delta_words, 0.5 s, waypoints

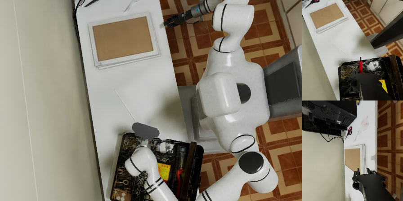R 86 1211 580, -83 53 -18, 52 85 11, 36. L -21 1115 -16, 5 99 16, 95 0 -30, 26. Camera 1301, 0 99 15, 100 0 0

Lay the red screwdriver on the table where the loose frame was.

R tipaway 0 open 1 L right 2 down 22 away 4 tipaway 0 open 1
